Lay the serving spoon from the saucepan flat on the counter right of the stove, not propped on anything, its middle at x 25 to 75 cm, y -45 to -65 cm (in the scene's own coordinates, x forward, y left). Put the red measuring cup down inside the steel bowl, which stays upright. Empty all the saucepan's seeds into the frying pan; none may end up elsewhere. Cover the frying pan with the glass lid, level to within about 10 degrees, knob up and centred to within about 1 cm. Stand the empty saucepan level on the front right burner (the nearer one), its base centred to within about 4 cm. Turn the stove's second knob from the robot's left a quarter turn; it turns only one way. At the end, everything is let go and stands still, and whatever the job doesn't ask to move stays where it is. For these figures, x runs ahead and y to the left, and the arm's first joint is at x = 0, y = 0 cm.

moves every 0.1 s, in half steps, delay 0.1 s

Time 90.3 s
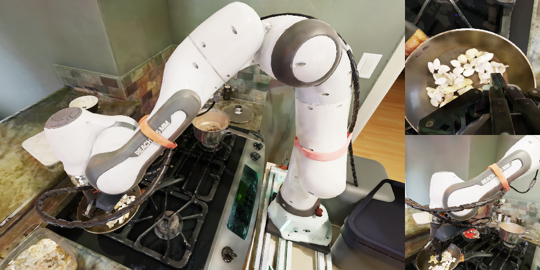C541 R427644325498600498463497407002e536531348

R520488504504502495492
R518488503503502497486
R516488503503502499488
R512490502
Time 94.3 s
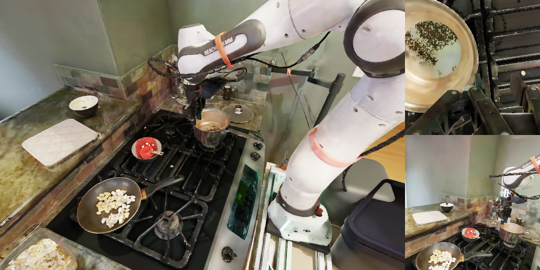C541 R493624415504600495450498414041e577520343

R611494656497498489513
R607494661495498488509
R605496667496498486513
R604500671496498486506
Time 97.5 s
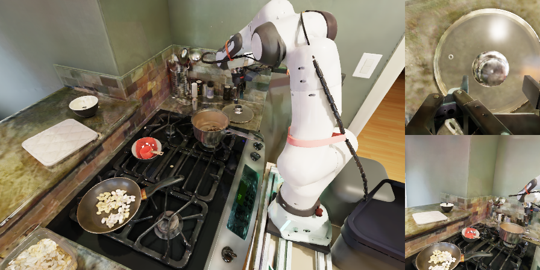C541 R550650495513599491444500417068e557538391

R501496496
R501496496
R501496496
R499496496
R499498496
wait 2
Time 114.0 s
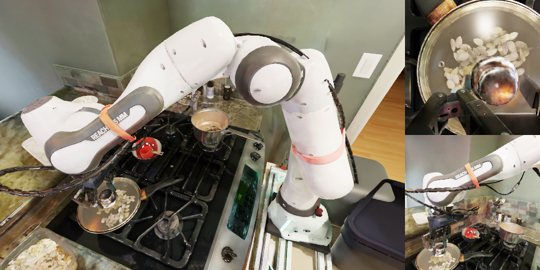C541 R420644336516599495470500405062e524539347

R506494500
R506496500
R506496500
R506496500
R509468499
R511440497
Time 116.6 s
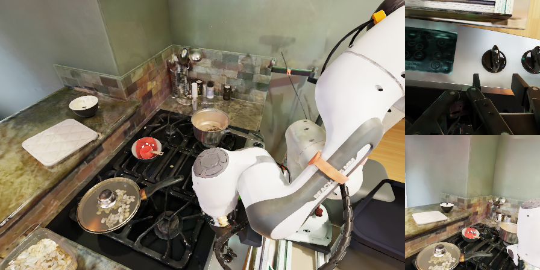C541 R516657310517598500471506405043e597522338

R493514487498502506500
R489508488498502506500
R489506488498502506500
R489506488498502506500
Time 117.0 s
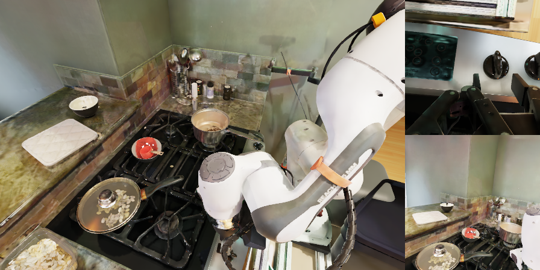C541 R517659310517599500470505405043e597522338

R492506491
R496506492
R499506496
hold
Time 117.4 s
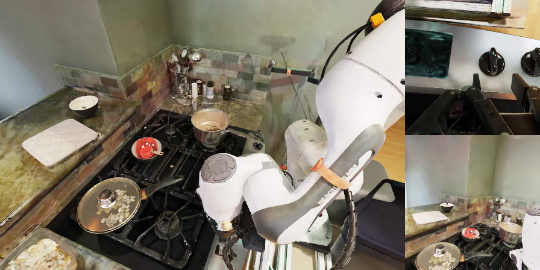C541 R516660308514599499469504405043e596522338

hold
hold
hold
hold
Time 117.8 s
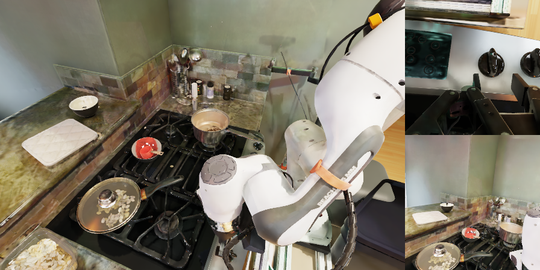C541 R516660308515599499469504405043e595522338

R506518495
R511536491
R514540490
R516544490
R513542492
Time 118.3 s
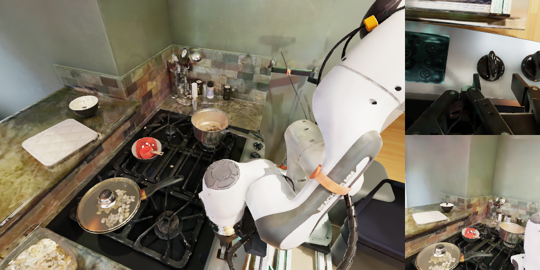C541 R517664307514599499469504405043e593521337

R509538492
R508534494
R506528495
R504524495
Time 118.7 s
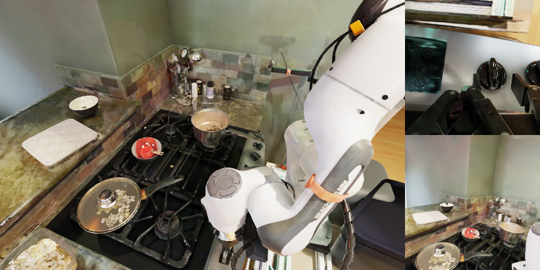C541 R518669306514599500469504405043e587520336

R501522496
R501522496
R501520498
R502516501
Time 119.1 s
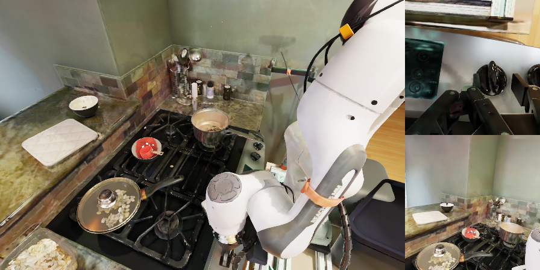C541 R519672306514599499469504405043e583520335

R499510502
R499506502
R497502503
R497500503
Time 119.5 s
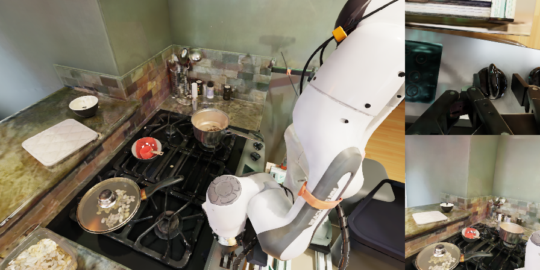C541 R519674305514599499469504405043e580520335

R497500503
R497500503
R497500503
R497500503
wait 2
R497500501502498501460
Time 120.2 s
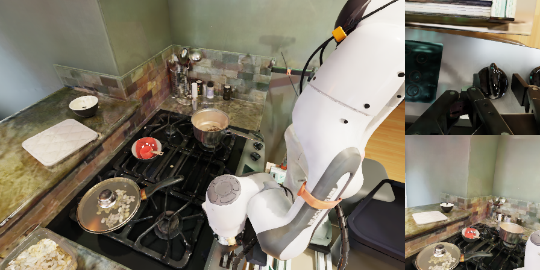C541 R519674306514599499469504405043e580520335

R498500499502498501460
R498500499502498501460
R498500499500500500468
R498500499500500500477
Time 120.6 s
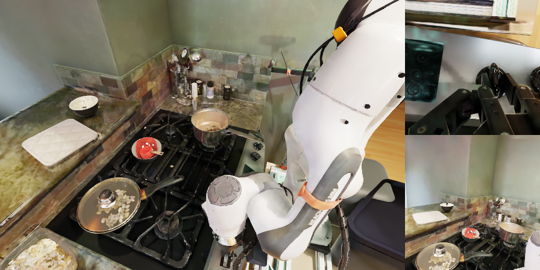C541 R519674306514599500470504405023e580520335

R498500499500500500486
R500500500500502500488
R500500500500502500488
R500500500500502500488
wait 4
R500500500508486502490
R498500499515470505490
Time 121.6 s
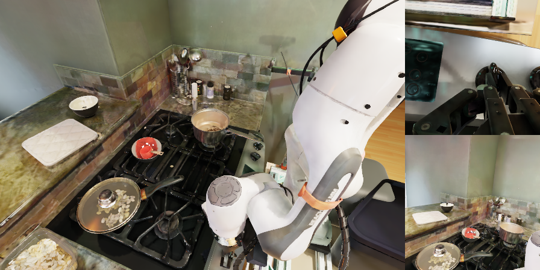C541 R519674306514599500470504405013e580520335

R498500499523452507490
R498502499527442508490
R499502497527438506490
R499502497526436504490
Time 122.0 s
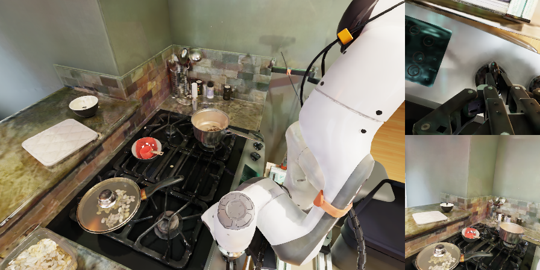C541 R519674306508599514493515401013e581520333

R499502497525434499490
R499502497525432495490
R501502498525432493490
R501502496524430489490
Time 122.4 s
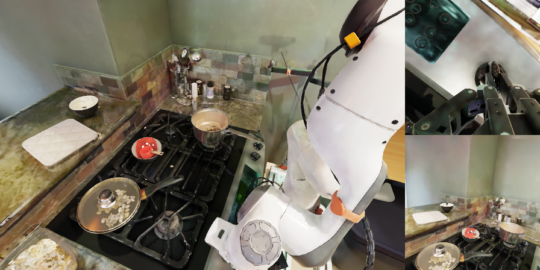C541 R519674305499596527521526406013e581521330

R501502496526428485490
R501502496526428483490
R501502496527428481490
R501502496527430479490
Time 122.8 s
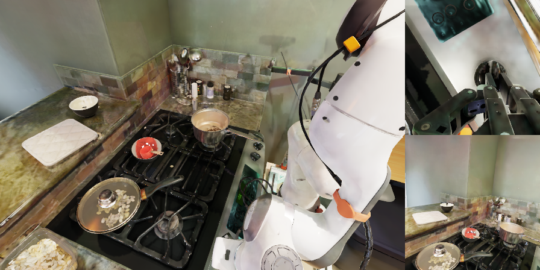C541 R519674305489592538555537426013e579521329

R503502497528430477490
R503504497529430475490
R503504497527436475490
R503504497524442476490
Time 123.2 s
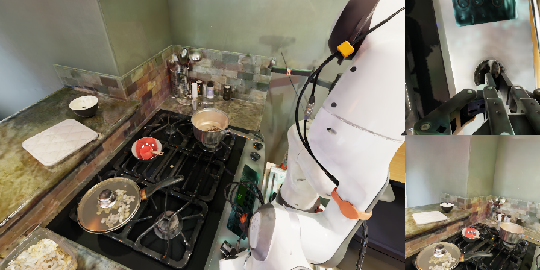C541 R519675305481587545579540455014e575521328

R503504497519460481490
R503502497510476486490
R503502497507488490490
R503502497505494491490
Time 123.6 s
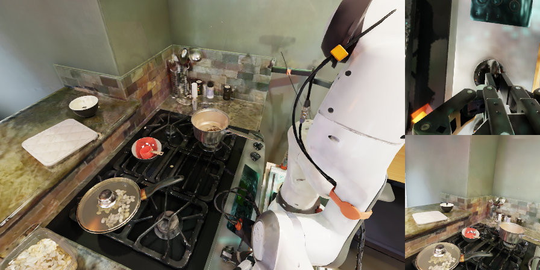C541 R519675305478585549588539473014e572521328

R501502496502494492490
R501502496502496492490
R501502496502496492490
R501502496502496494490
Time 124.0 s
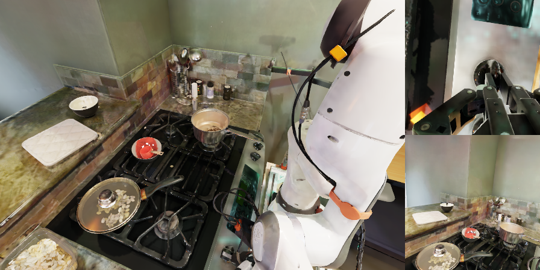C541 R519675305478584549589538474014e572521328

R501502496502496494519
R501502496502498494519
R501502496501498496519
R502500501501500498512
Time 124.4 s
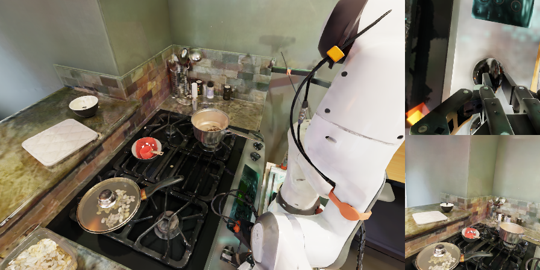C541 R519675304479585549590536476025e571521328

R500498506
R497494510
R497492510
R498492508
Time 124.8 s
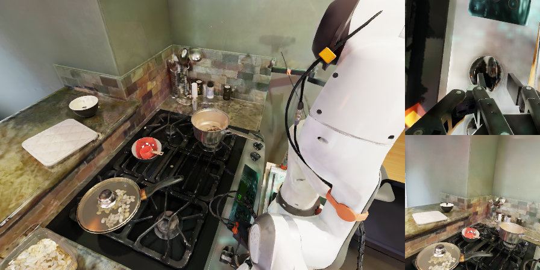C541 R520676304481585548591534476033e569521328

R498494506
R496494505
R496494505
R496494505
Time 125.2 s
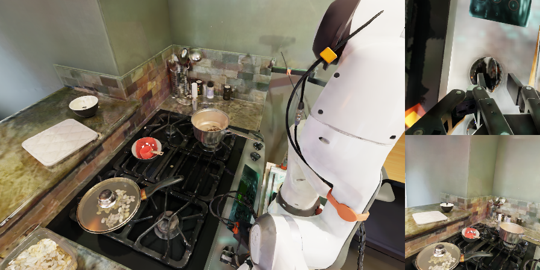C541 R520676304480585549591534477033e569521328

R500474506501502503505
R503452505499502502505
R498440508500500500522
R486434510501498503517
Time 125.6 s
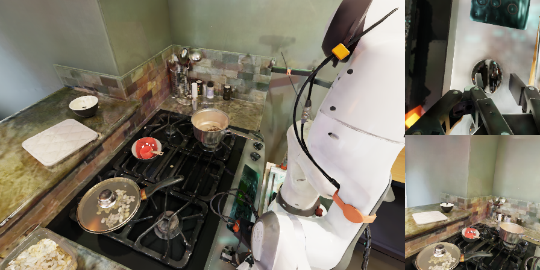C541 R520673304482585549591534475039e575521328

R480440517501496504532
R479450521499498502524
R483460522500498500532
R485466522501500498524
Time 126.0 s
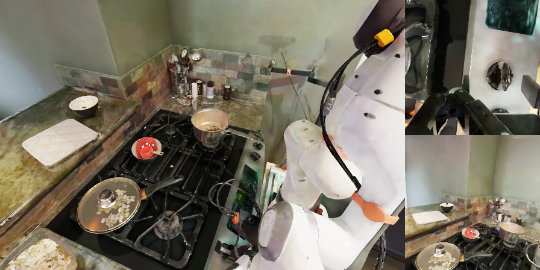C541 R517664305479584549590537476070e588521331

R493480517501500496515
R498490512499500496506
R504500508
R506504506
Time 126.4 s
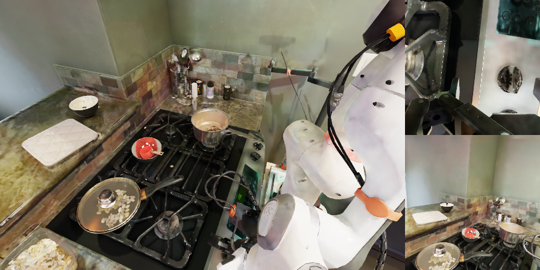C541 R515660307478584549590538476089e593522333

R507504504
R508504502
R506504502
R504502501
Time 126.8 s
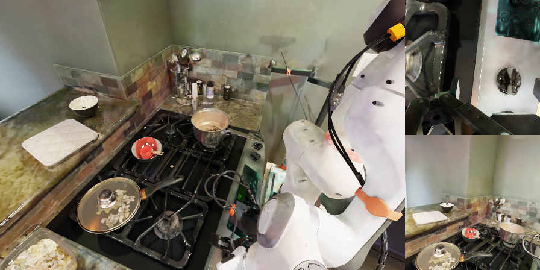C541 R515660308479584549590536476089e594522333

hold
hold
hold
hold
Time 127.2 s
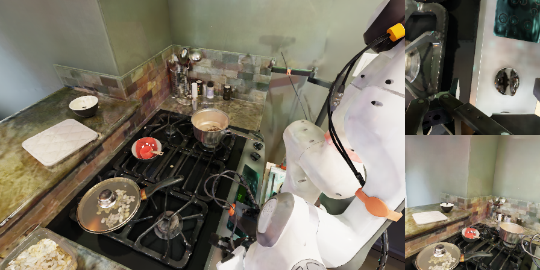C541 R516661308480585549590535476089e594522333

hold
hold
hold
hold
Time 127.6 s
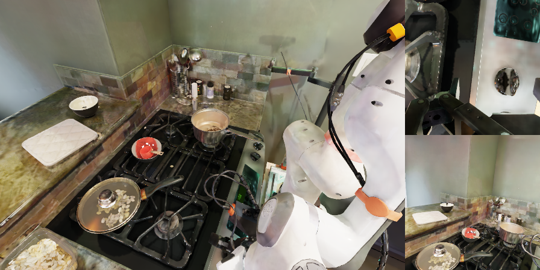C541 R516661308480585549590535476089e594522333

hold
hold
hold
hold
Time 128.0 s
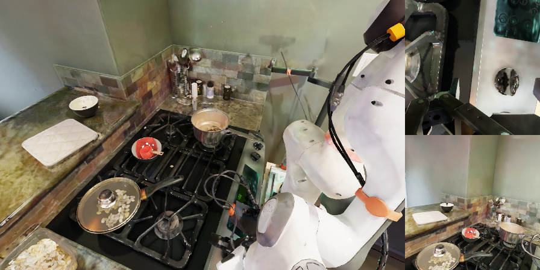C541 R516661308480585549590535476089e594522333

hold
hold
hold
hold
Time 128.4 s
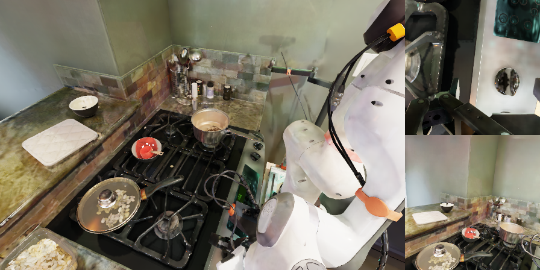C541 R516661308480585549590536476089e594522333

done
